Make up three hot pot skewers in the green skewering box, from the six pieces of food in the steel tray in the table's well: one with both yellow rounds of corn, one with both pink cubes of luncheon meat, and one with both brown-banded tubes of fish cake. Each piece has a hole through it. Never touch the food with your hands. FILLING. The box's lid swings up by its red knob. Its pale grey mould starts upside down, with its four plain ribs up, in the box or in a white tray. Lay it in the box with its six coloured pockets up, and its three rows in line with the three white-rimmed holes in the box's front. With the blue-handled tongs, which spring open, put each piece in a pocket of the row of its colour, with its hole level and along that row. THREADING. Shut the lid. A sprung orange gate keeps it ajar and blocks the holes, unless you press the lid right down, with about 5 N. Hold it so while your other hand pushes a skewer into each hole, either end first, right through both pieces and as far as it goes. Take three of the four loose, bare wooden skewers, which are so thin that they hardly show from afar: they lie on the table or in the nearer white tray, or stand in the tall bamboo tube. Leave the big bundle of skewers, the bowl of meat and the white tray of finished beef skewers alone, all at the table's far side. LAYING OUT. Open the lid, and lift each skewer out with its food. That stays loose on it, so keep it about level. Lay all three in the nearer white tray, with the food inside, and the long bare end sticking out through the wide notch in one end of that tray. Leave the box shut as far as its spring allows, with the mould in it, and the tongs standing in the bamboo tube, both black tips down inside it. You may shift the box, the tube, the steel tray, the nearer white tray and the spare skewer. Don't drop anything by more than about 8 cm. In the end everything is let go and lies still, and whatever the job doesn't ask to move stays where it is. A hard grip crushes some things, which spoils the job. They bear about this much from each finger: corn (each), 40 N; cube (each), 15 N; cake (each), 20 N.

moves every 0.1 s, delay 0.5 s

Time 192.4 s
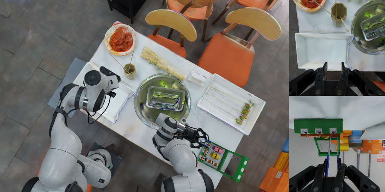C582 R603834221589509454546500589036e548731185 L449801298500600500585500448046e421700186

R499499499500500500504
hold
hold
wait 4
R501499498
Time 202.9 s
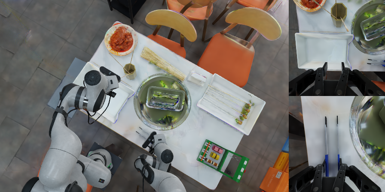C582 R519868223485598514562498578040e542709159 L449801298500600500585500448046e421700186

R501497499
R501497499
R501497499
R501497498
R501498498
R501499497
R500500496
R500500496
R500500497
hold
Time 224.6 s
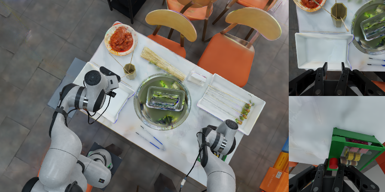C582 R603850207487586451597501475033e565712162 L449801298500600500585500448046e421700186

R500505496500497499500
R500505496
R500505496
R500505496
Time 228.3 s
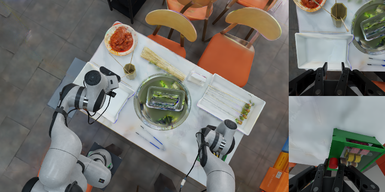C582 R603851207488586451597500477033e565713163 L449801298500600500585500448046e421700186

R500511496 L547461550491516525500
R500511496 L555488558489519528500
R500511496 L559508563487520530500
R500511496 L554532561487518528500
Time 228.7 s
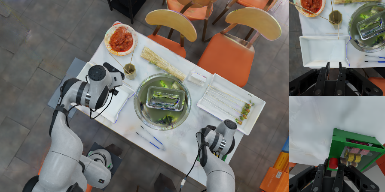C582 R603851207488586451597500477033e565713163 L454786300495600498582503443025e423699189

R500510496 L548546556488516525500
R500510496 L535557546491513519500
R500510496 L525559536493511515500
R500510496 L513552526495508511500
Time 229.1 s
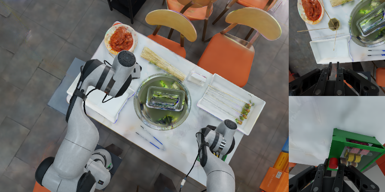C582 R603851207488586451597500477033e565713163 L468773309473596496570516430018e434701204

R500509496 L506543520496507509500
R500509496 L496531514498506506500
R500509496 L489523509499505504500
R500509496 L483514504499505503500
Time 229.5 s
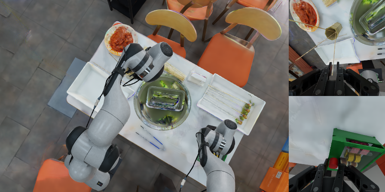C582 R603851207488586451597500477033e565713163 L483789322450586492553523419018e454711228

R500508496 L479508501500504502500
R500508496 L481503500500503501500
R500508496 L484499500
R500508496 L488496501
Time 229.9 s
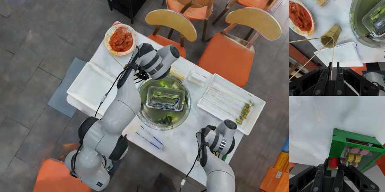C582 R603851207488586451597500477033e565713163 L486805326443582491547524415018e461719237

R500507496 L490495501500503500500
R500507496 L491495501500503501500
R500507496 L492496501
R500507496 L494498501
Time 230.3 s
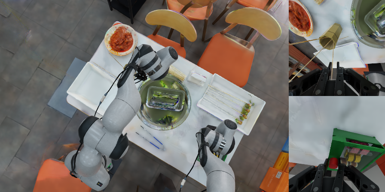C582 R603851207488586451597500477033e565713163 L483809326441581491546524415018e461720237

R500506496 L497499501
R500506496
R500506496
R500506496
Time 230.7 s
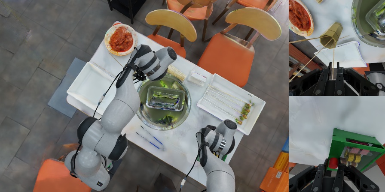C582 R603851207488586451597500477033e565713163 L482808326441580492545524414018e460719236

R500506496
R500506496
R500505496
R500505496
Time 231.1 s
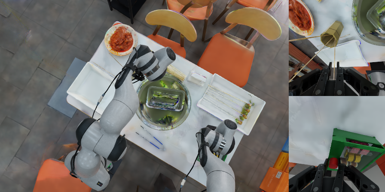C582 R603851207488586451597500477033e565713163 L480808326441580493544524413018e459718236

R500505496
R500505496
R500505496
R500505496
R500505496
R500504496
R500504496
R500504496
R500504496
R500504496
R500504496 L494502499
R500504496 L488504497501500499500
R500504496 L487504497
R500504496 L484505494
R500504496 L482504491
R500504496 L482502489
R500504496 L484500488
R500504496 L485500488
R500504496 L486500488
R500504496 L486500488
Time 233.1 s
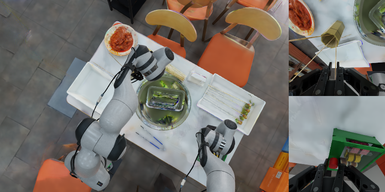C582 R603851207488586451597500477033e565713163 L478810327441580493544525414018e459718236

R500504496 L486501489
R500504496 L488500490
R500504496 L491499491
R500504496 L493498492
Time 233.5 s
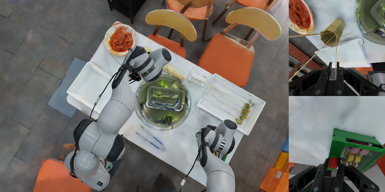C582 R603851207488586451597500477033e565713163 L475811326441580493544525414018e457717235

R500504496 L494497492
R500505496 L494497493
R500505496 L494498493
R500505496 L495498493
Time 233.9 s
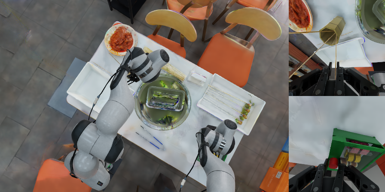C582 R603851207488586451597500477033e565713163 L473812325441580493544525413018e456715234

R500505496 L496498495
R500505496 L498499497
R500505496
R500505496
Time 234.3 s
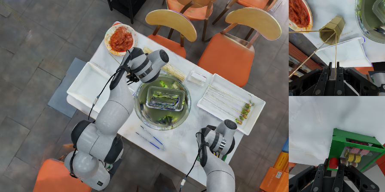C582 R603851207488586451597500477033e565713163 L472811325441580493544525413018e456715233

R500505496 L501502501
R500505496 L501501501
R500505496 L501501502
R500505496 L502501502
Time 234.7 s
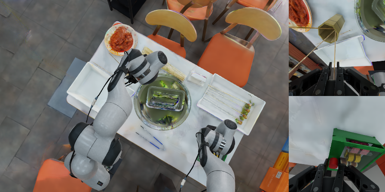C582 R603851207488586451597500477033e565713163 L471811323441581493543524413018e454713232

R500505496 L502501502
R500506496 L502501502
R500506496 L502501502
R500506496 L502501502
R500506496 L502501502
R500506496 L502501502
R500506496 L502500502
R500506496 L501500502
R500507496
R500507496
R500507496
R500507496
